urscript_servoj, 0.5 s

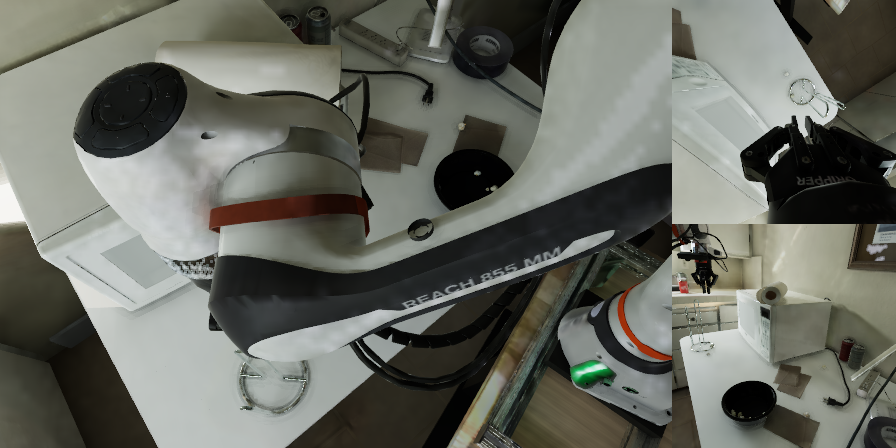R joints 14 9 25 -107 -5 116 3, 475 361 332, 0 0 -100, -60 80 0, 21. Camera 277 420 864, 28 -35 -89, -79 -61 0
servoj([0.2415, 0.1486, 0.4327, -1.8747, -0.0889, 2.0205, 0.0563])
rq_move(196)

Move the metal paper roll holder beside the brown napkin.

servoj([0.2870, 0.1568, 0.4675, -1.8647, -0.0988, 2.0106, 0.1650])
rq_move(113)
